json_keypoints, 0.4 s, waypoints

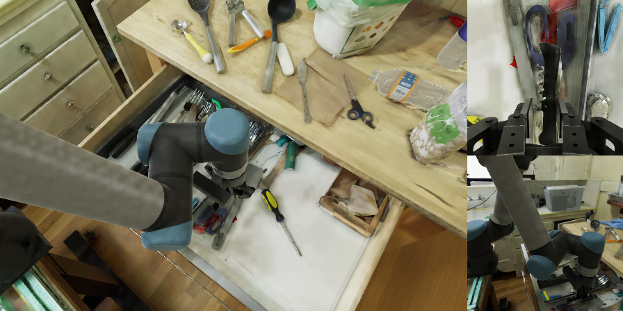R 433 -274 -104, 0 0 -100, -8 100 0, 23. Camera 232 -451 612, 35 29 -89, 64 -76 1
{"arm": {"points": [433.0, -274.0, 16.3, 434.8, -295.6, -103.7, 431.3, -253.1, -103.8]}}

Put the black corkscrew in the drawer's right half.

{"arm": {"points": [375.1, -394.4, -23.7, 375.6, -404.3, -143.7, 374.1, -384.3, -143.6]}}
